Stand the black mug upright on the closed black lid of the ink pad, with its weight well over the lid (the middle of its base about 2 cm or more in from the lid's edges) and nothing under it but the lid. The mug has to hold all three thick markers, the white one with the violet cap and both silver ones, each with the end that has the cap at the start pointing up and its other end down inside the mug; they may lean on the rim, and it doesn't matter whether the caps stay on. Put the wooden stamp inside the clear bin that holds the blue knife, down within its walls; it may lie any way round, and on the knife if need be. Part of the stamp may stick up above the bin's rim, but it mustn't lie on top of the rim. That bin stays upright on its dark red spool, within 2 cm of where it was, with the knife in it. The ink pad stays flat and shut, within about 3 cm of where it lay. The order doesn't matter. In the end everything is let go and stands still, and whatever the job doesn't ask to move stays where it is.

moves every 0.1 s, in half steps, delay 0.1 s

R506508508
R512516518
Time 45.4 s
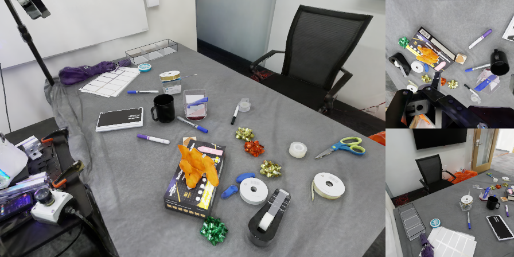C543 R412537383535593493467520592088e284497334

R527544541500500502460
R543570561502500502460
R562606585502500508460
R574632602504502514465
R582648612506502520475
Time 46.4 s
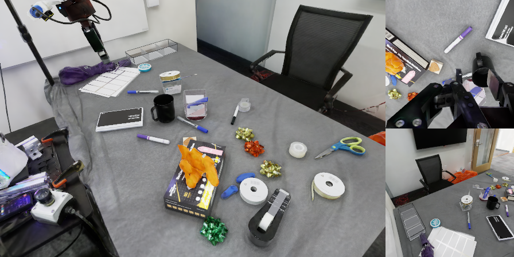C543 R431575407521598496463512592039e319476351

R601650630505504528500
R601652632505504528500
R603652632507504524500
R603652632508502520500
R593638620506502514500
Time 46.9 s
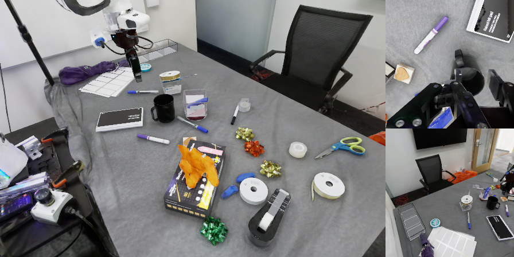C543 R445602427505600498462504593039e356477371

R584624610504502508500
R564590585504502504500
R549562565
R533530543
R523506527
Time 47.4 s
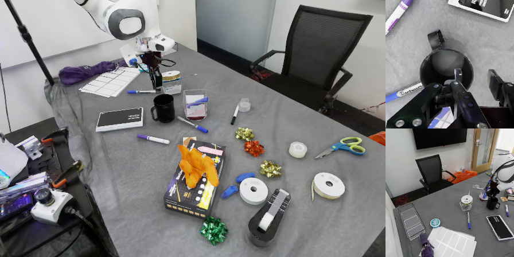C543 R456624442499600499461501592039e379489384

R516494516
R512490512
R508490510
R506492508
R504494508
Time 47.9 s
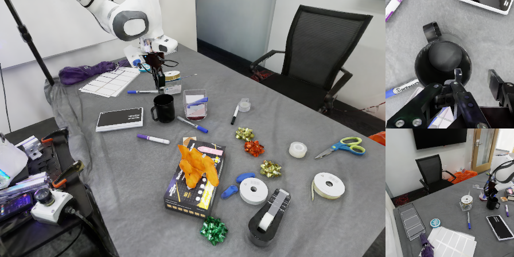C543 R458624443499600499462500592039e380491385

R502496506
hold
hold
hold
hold
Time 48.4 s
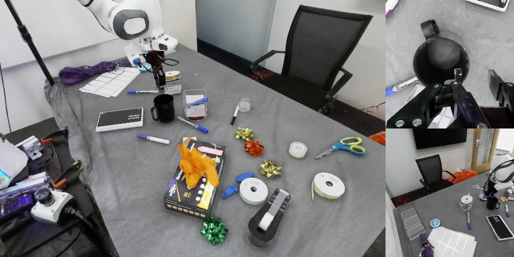C543 R459623444500600500463500593039e381491386

R500514496
R500526494
R502548494
R504566494
R504566494
R504560492
R506540492
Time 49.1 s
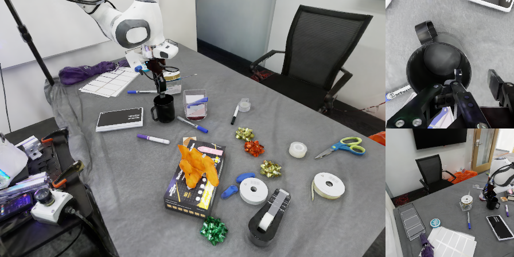C543 R458631444499600500463499593039e383494387

R506522494
R506508494
R508502494
R506500494498500498460
R506500492498500498460
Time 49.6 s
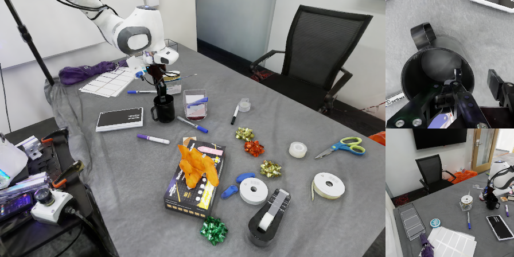C543 R458635444499600500463499593038e385496388

R504498492498500498463
R502498494498500498474
R500496496498498498484
R498496498498498500494
R494486498500498500494
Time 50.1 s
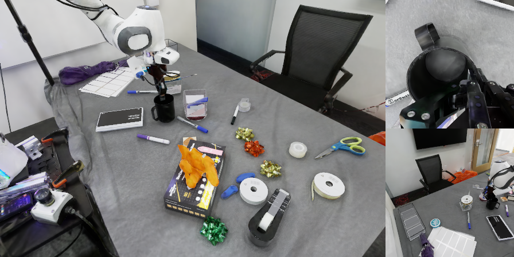C543 R459635443499600500464500593006e385496388

R494476498500498500494
R470454499
R446432499
R400414498496498500495
R360398495
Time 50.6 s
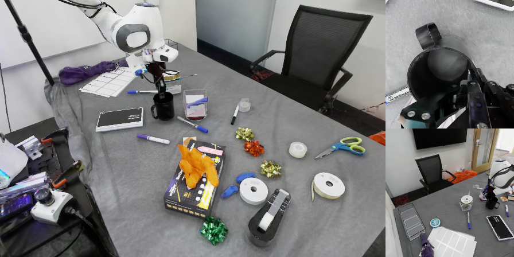C543 R457632445500600501463499593005e382493387

R324396490492500500495
R304400484492500500495
R298424478490500498495
R301444472490500498495
R329478468490500498495
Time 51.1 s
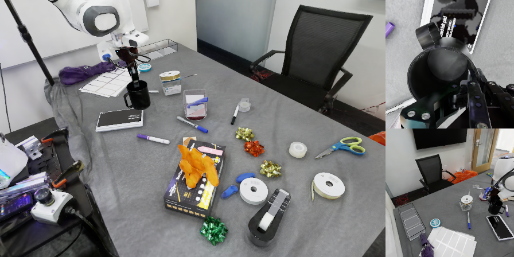C543 R429620449500600499463501593005e366482383

R359504471492498496495
R411516474494498496495
R450522479
R482510484
R496500490
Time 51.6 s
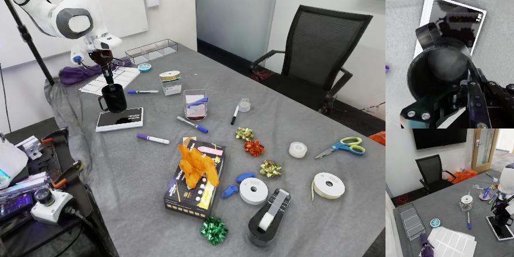C543 R407622446500600494463505593005e356478380

R502494494
R502492496
R502492494
R502492494
R502492494
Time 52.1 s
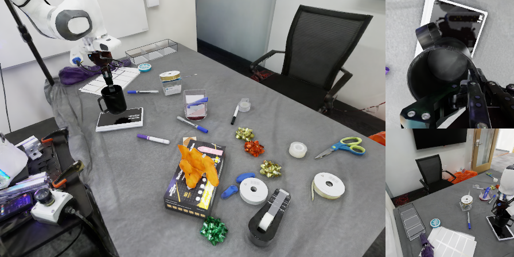C543 R407623446500600495463505593005e356478380

R500492494
R500494494
R500494494
R500494496
R498496498
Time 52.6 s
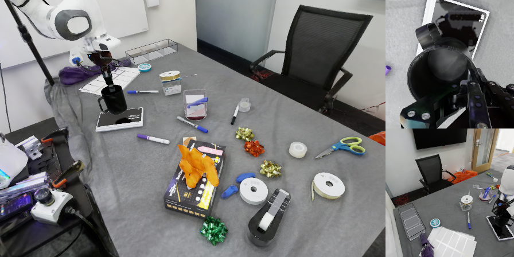C543 R407623445501600494463506593005e355478379

hold
hold
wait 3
R502512502
R504522504
R504534506
